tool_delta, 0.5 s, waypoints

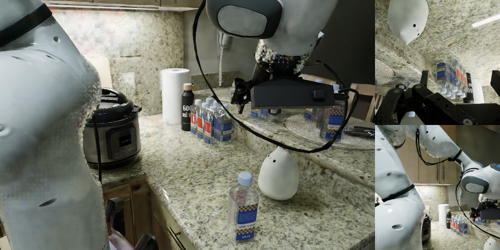R 169 180 574, 2 78 63, -100 2 1, 83. Camera 706, 0 35 94, 100 0 0

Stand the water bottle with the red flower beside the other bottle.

R307447594520501528505
